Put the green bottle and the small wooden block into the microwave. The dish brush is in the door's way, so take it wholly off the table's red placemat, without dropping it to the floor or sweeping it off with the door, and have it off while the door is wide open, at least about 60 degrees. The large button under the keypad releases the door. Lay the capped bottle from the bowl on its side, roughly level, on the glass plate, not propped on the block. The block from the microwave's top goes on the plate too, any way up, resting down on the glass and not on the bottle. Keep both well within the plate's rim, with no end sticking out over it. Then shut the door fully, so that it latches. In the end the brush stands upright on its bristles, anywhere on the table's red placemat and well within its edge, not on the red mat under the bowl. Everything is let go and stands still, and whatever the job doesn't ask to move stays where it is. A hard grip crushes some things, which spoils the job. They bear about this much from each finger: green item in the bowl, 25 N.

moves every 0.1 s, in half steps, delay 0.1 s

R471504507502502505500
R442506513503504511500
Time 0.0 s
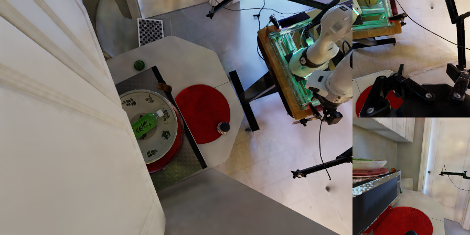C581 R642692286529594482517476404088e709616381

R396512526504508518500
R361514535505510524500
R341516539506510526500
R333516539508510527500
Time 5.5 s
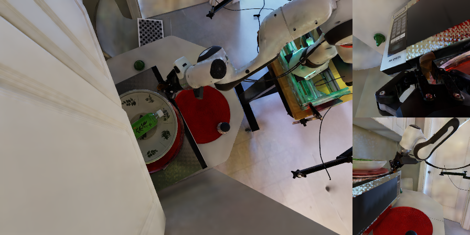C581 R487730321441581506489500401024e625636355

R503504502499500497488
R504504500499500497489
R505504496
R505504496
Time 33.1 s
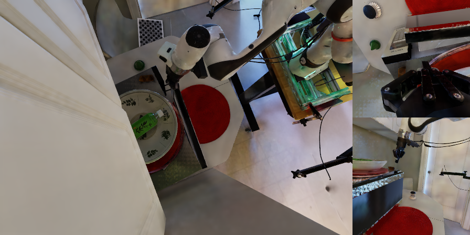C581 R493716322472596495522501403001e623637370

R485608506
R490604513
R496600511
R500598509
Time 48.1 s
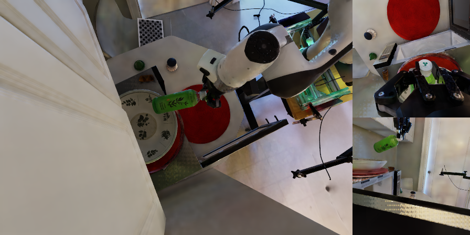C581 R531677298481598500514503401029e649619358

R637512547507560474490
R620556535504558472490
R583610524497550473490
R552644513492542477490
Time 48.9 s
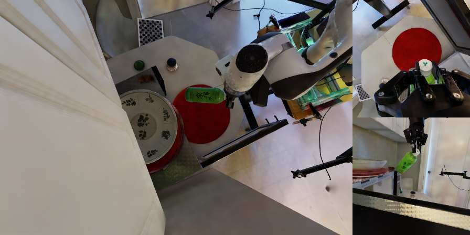C581 R556699301512599499477502403029e654616358

R500662488484526491490
R496660486484524496490
R489658482481518505490
R487656479481512514490
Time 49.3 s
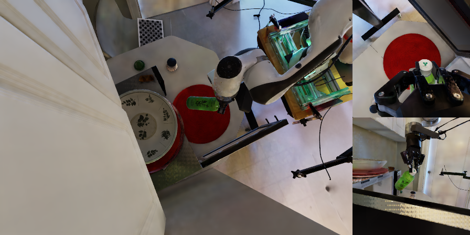C581 R556724297518598488469494405029e646620358

R479650477478502527490
R474644474477496537490
R471628470476490546490
R472614468476488551490
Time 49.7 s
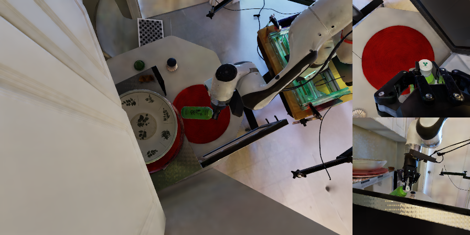C581 R551746291506597475471478407029e639625357

R471604470477486554490
R469600473479486554490
R458596472479486554490
R450596467479486554490
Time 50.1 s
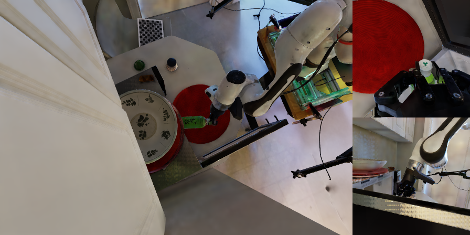C581 R546762283483591462487460409029e629632357

R429582455480492548490
R410570445481498542490
R391544432483502534490
R379524425486506529490
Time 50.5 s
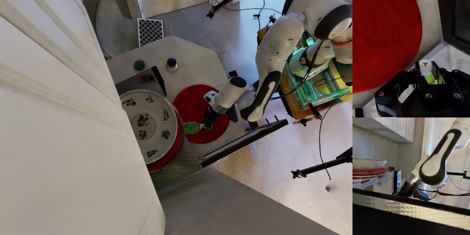C581 R538775277466582453501451413029e615648359

R376510423489508524490
R376504423492510523490
R376502423493512521490
R378506427493512521490
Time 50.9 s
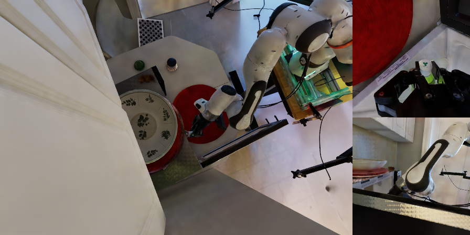C581 R521777267456575450504446416029e609662354

R382510429493514517490
R386514434494514515490
R403518448494512510490
R420522459495510509490
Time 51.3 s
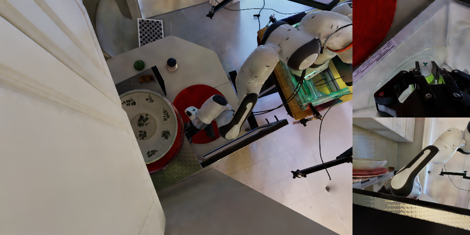C581 R505778258448570450505444417029e608674344

R438524472495508504490
R448524482496506503490
R465516489496506503490
R477506492
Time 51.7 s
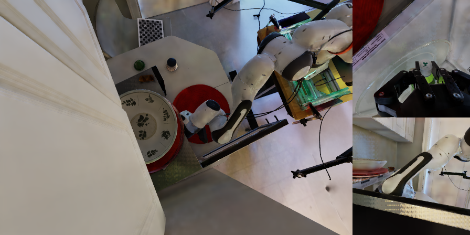C581 R497782254446568450504443418029e608684338

R488502493
R495498493
R499498493
R500498496
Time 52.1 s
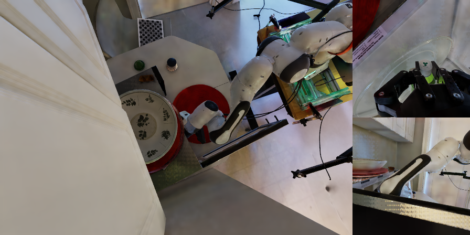C581 R495783253445567450504443418029e608687338

hold
hold
hold
hold
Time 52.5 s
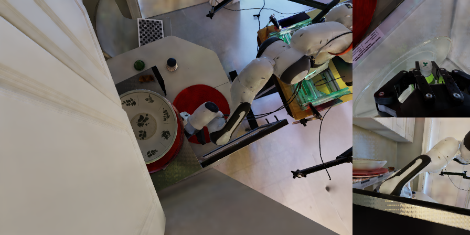C581 R495783253444567451503442418029e608687337

hold
hold
hold
hold
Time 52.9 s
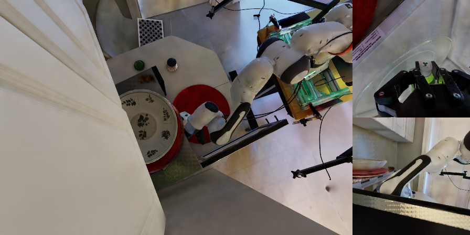C581 R495783253444567451503442418029e608687337

hold
R502500501500500500516
R502500501500500500516
R502500501501500498516
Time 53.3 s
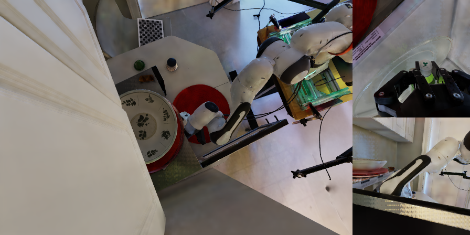C581 R495783253444567451503443418033e608687337

R501500503501500498506
hold
hold
hold
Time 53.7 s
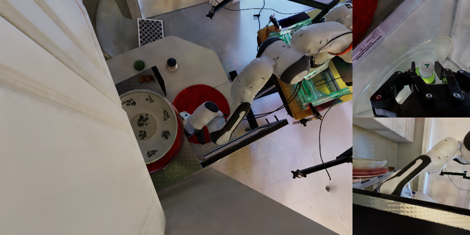C581 R494783253444567451503443418044e608687337

hold
hold
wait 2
R528494504
R554488510
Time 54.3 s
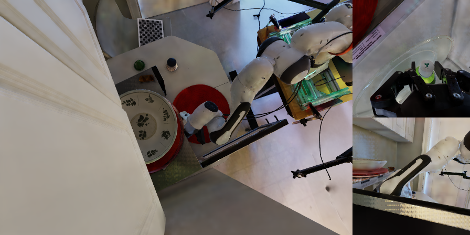C581 R494783253445567451503443418044e608686337

R584474538503500499500
R604460568506498497500
R615446601510496494500
R620434622514494492500
